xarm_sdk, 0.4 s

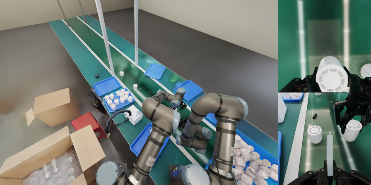R 450 -314 98, 59 39 -70, 56 -83 0, 14. L 605 -310 73, -6 -4 -100, -62 78 1, 56. Camera -45 71 1126, 65 1 -76, 3 -100 1
right.set_servo_cartesian([450.0, -313.7, 98.4, 179.8, -45.2, 34.0])
right.set_gripper_position(135)
left.set_servo_cartesian([604.8, -309.8, 73.3, 179.6, -4.0, -141.7])
left.set_gripper_position(544)

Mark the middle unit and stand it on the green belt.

right.set_servo_cartesian([449.8, -313.7, 98.2, 179.8, -45.2, 34.1])
right.set_gripper_position(3)
left.set_servo_cartesian([610.3, -315.2, 27.3, 179.8, -0.1, -140.6])
left.set_gripper_position(780)
